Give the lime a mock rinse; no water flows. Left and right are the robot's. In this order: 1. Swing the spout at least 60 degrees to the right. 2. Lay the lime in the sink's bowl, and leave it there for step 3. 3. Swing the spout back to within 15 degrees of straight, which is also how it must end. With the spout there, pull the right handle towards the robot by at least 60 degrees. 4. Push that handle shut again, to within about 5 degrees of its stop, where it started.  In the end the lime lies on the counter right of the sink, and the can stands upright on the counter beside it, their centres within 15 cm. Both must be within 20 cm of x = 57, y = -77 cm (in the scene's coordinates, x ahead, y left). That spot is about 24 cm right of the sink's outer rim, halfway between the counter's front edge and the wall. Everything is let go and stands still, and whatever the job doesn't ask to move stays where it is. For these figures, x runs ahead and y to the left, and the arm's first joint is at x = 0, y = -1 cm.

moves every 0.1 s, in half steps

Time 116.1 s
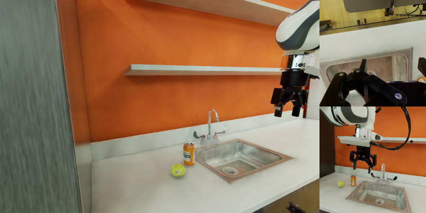C508 R614536389491600503405493470088e613442271

R491504521503500499495
R485508541504502501495
R476512566509502501490
R468514584509504501494
R466516595509504501489
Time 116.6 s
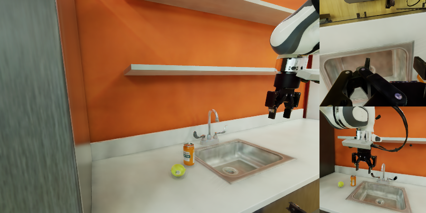C508 R611538396491599508405494469077e613440276

R466514602509506501494
R468514603509506501488
R469514604509506501493
R469512604509506501488
R470512607509506501494
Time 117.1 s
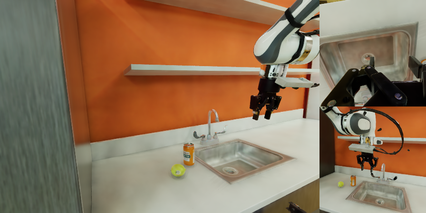C508 R604541412490599514405495470060e611436290

R470512607509508501489
R470514607510508499493
R470514607512506500489
R470514607512506500494
R470514607511506502490
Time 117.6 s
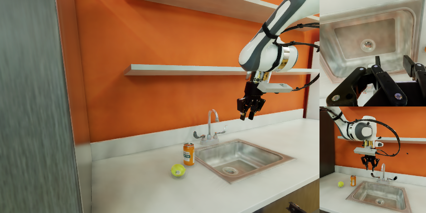C508 R597544428490597521404496472044e606434306

R472514608512506500494
R471514610512504500489
R471514610510504499493
R471514610510502499489
R472514611513500499494
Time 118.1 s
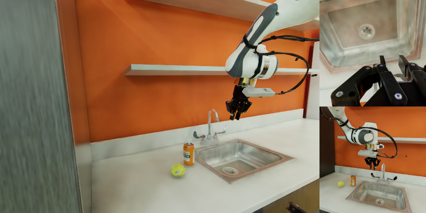C508 R591547445490596527403497476028e599435320

R472514611513500499490
R471514610513500499494
R468514611513500499489
R465514611513500499493
R465514611513500499490
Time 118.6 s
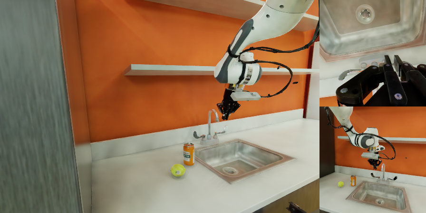C508 R586550461490594533403498477012e592439333

R465514611514500500494
R467514612514500500490
R468514611514500500494
R472510604512500500495
R476508599512500500500
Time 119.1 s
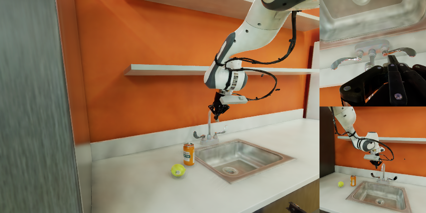C508 R579553476491591539402500478001e586446345

R480504592510498499500
R482502589509498501500
R503500572509488497500
R526498555509480494500
R549496542509472489500
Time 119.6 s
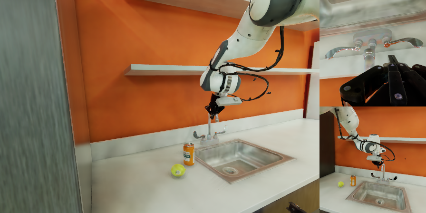C508 R578555487491590542404503473000e584451352

R560492532508470488500
R563490532509468487500
R559490534507468486500
R557490540507466486500
R557492547506466487500
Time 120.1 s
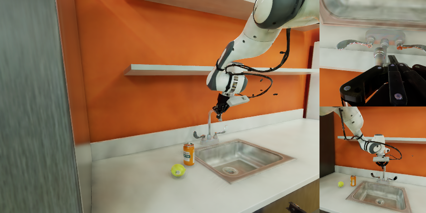C508 R589555490491590544411513455000e589452355

R556492554506466487500
R551492557504468486500
R536492550504476491500
R526494551503478492500
R519494548503478492500
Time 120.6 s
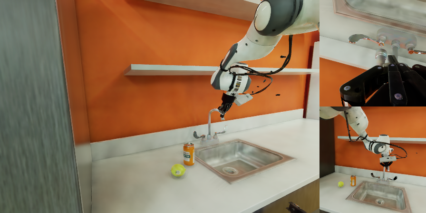C508 R597555496491589544421520443000e592455359

R517494547503478492500
R516492544502482494500
R512492537502486497500
R511492534502488497500
R511492534502488497500
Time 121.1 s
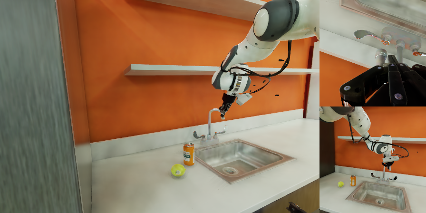C508 R599555500491589544426523437000e594458362

R510492535503486495500
R510492535502486494500
R510492533502488494500
R507492529502490497500
R506492523501494498500
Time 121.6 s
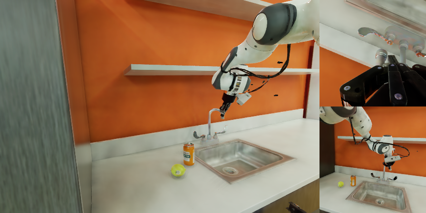C508 R600555503491589544430525433000e594460364

R504490519
R503490517
R503490517
R505490515
R505492515
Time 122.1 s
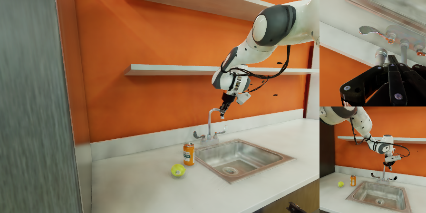C508 R600554504490589544431525433000e595461364

R505494511
R503496507
hold
hold
hold
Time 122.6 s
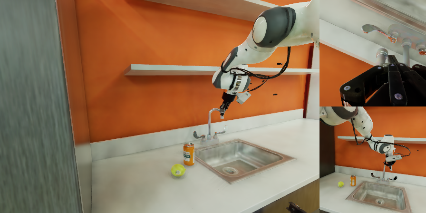C508 R601554505490589544431526432000e595461365

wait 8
R487506480498496499500
R473510461495492497500
R457516438493488496500
R446518419492486494500
R439512404490484493514
R437506399490484493505
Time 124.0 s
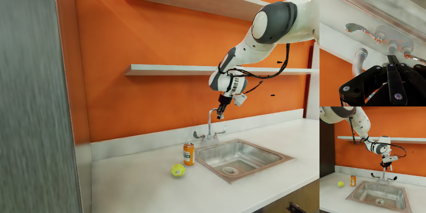C508 R592558498489592539438524425008e593459363

R437504399492484494508
R438504397492486494500
R438506397493486493511
R439506400493486493507
R438506402493486493512
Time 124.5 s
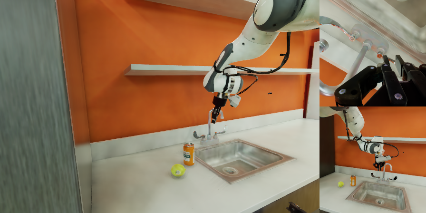C508 R579561484489594532448522417020e590453356

R440506403492488494507
R440506403492490494511
R441506404492490494506
R440504403492490494511
R440504403492490494507
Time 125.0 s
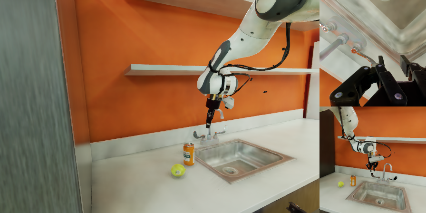C508 R566564472490596526459519411036e587449351

R440504403491492496511
R442506402491492496506
R442506402489492495510
R444506403490490493506
R444504403490490493510
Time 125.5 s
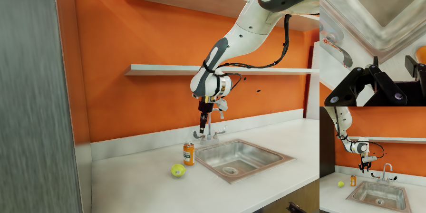C508 R553567459491598520468516406052e584447346

R444504403489490495506
R444504403489492495509
R446504404490492493505
R445506406490492493509
R445506406490490493506
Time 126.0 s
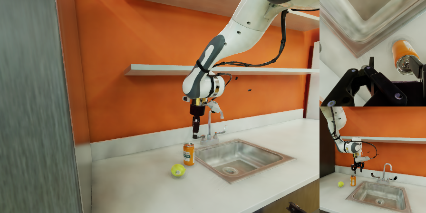C508 R540569445493599513479511403066e581445342

R446506407490490493509
R448506408490492493505
R448506408490492493509
R450506409490492493505
R449506411490490493508
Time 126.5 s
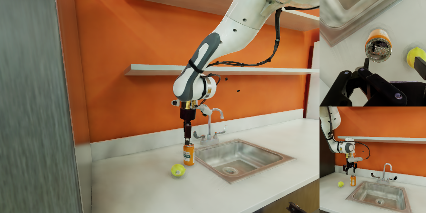C508 R527572432496600506489505401079e578445340

R450506412490490493500
R452514416493492493507
R460518423493496493500
R473520439494498494500
R483526450
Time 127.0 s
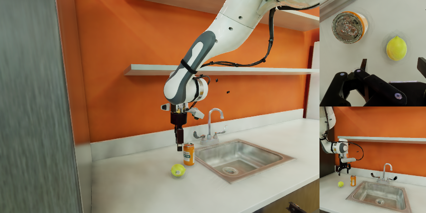C508 R517575420498600501497501400087e575445338

R491530463
R494534470
R493532474499504497500
R492526480
R494524484
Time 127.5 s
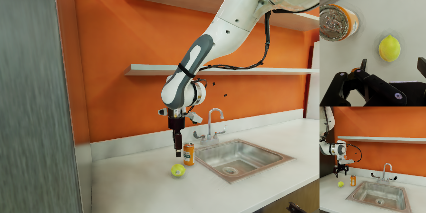C508 R515579416501600498498498400087e573446339

R493522488
R493524488504506501500
R493524488504506501500
R494522487503506502500
R498518489503506502500
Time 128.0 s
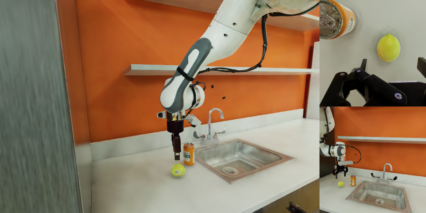C508 R514582415501600499498499400087e572447340

R499512490503506502500
R500508493503506502500
R500506493503506502500
R501506491503506502500
R501504491
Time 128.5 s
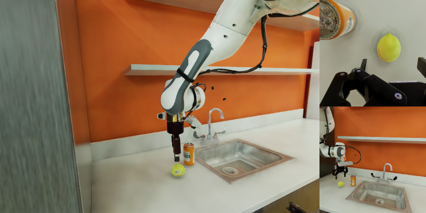C508 R513584414500600499497499400087e572447340

R503502492
R502498497
R503494499
R504494501
R504494501
R504494501
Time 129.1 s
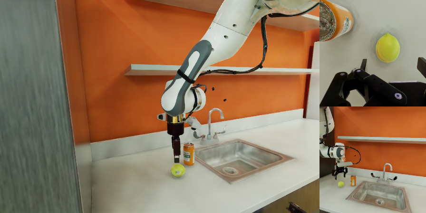C508 R513584414499600500496500400086e572447340

R503494499
R501496498
hold
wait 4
R504516498
R507532497
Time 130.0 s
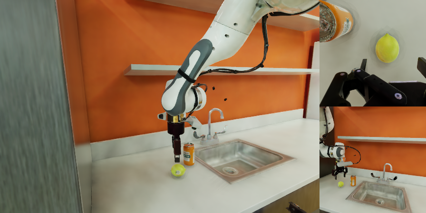C508 R514584413500600500496500400086e572447340

R508550498
R506560502
R501562506
R499558509
R495552511
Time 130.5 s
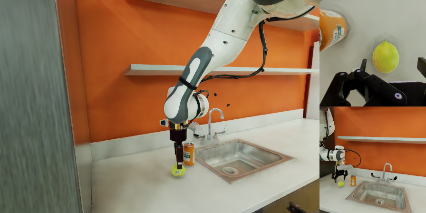C508 R516591412500600499495499400086e570448342

R494544513
R494538513
R492530512
R491530513
R491530513
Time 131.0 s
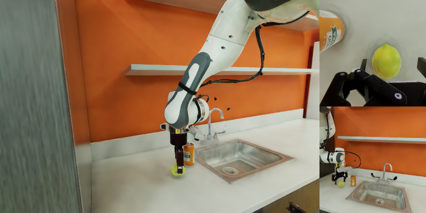C508 R516595412500600499495499400086e569450344

R491534513
R493530514
R493526514
R493520514
R492516516
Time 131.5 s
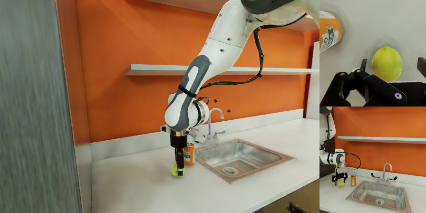C508 R516598411500600499495499400086e568451345

R490516515
R491514513
R492512512
R494508508
R498502506
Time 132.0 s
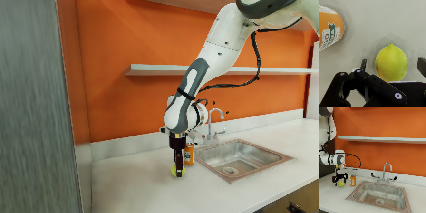C508 R515600413500600500496500400086e567453347

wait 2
R503496499
R504498498
R504498498
R504498498
R502498497
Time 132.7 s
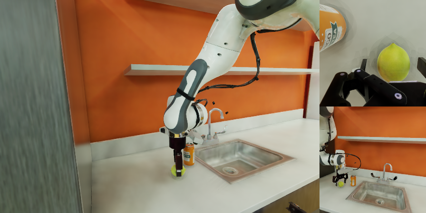C508 R515600414500600500496500400086e567453347

R502498497
R501498496
R501498496
R501498496498498499460
R501498496498500499460
R501498496498500499460
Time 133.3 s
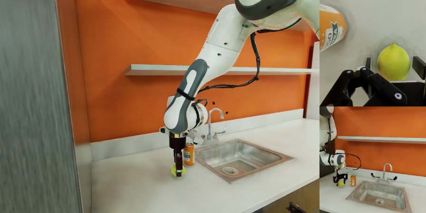C508 R515600414500600500496500400069e567453347

R501498496498500499460
R501498496498500499460
R501498496498500499460
R502498497500500500460
R502498497498500499460
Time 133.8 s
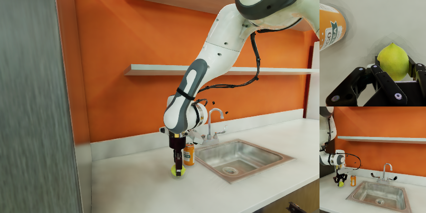C508 R515600414500600500496500400047e567453347

R502498497500500500460
R502498497500500500460
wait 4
R501476498500502500490
R501452498500504500490
R500412500501508498490
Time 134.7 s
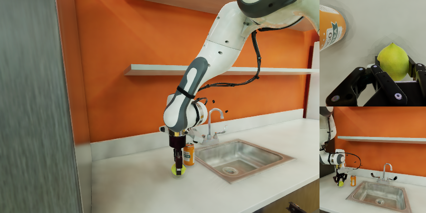C508 R515597413500600499496499400047e568452345

R500380500503512499490
R498356499503516502490
R498346499503518502490
R510356499503520502490
R521368504503522502490
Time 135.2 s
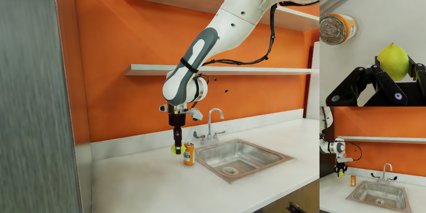C508 R516572414501600501490501401047e576443335

R544414517503520502490
R564454530501520503490
R578490537501518503490
R582510542501516503490
R577516543501514503490
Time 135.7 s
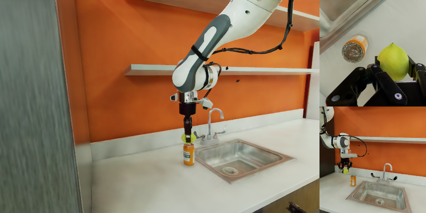C508 R530564419502600501479501402047e582439330

R573514546502510504490
R568514550504510505490
R567514551506510506490
R567514554506510506490
R566516556507508507490
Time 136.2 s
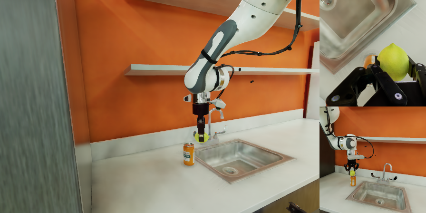C508 R547566426503600500473501404047e585439331

R567518558507508507490
R566520560506510506490
R566522560506510506490
R565524562506510506490
R564524566506510506490
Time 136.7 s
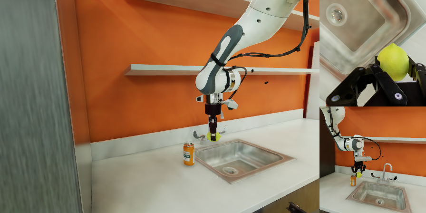C508 R563568432503600501467502406047e588440334

R566524570506510506490
R566522575507510504490
R566522577508510506490
R567522580507510504490
R569522581507510504490
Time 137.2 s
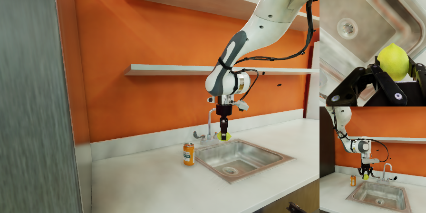C508 R578570438502600501461502408047e590441338

R570524582507510504490
R570526582508510503490
R570532582508510503490
R569538581508510503490
R565548579508510503490
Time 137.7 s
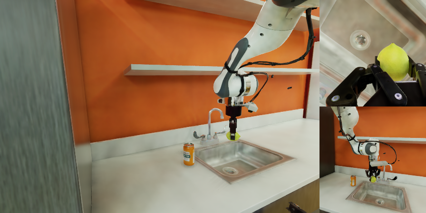C508 R593574446501600502455502410047e593445344

R565558579508510503490
R560570576508510503490
R557578574507510500490
R549586571507510500490
R543592569507510500490
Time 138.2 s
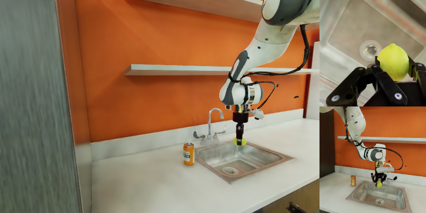C508 R605585452501600502450502414047e594451354

R538596566509510501490
R535600564509510501490
R532602560509510501490
R529602558509510501490
R528602559509510501490
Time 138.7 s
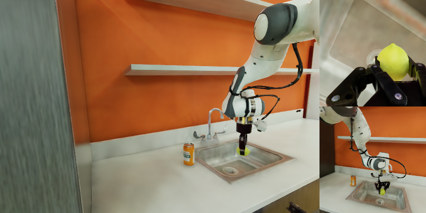C508 R611601455501600503444503417047e596461364

R529604558509510501490
R529602558509508501490
R526596555510506499490
R521580552508506498490
R514570548508504498490
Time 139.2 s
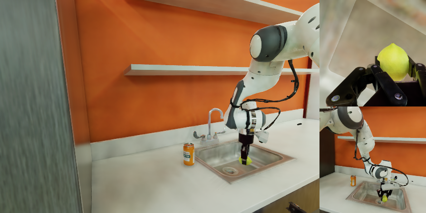C508 R616616458501600503441503420047e598471372

R507560543507502500490
R504554541509502501490
R505548539509502501490
R505540537509502501490
R506536535509502501490
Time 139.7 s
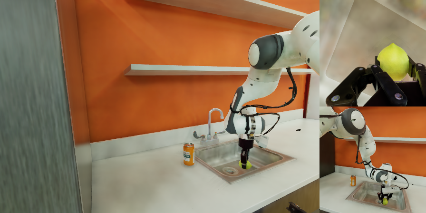C508 R617622459501600503440503420047e599476375

R504534534507500500490
R502536533508500498490
R501538532508500498490
R501536532508500498490
R502530530507500500490
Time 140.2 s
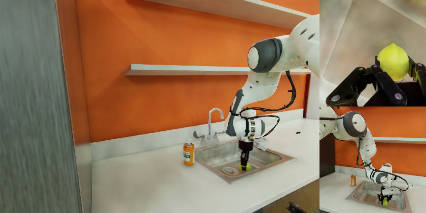C508 R617625460501600503440503420047e599479377

R502524530507500500490
R503518531509500501490
R502516530509500501490
R502516530508500498490
R502516523506500499490
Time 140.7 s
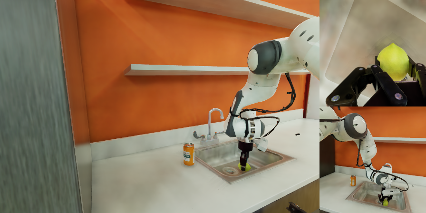C508 R617626462501600505440505420047e599480377

R501514517
R501508510
R499502504
hold
hold
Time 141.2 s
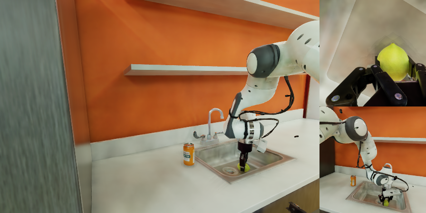C508 R617628464501600507440506420047e599482378

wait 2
R501498496
R502498497
R502498497
R502498497
R502498497
R501498496
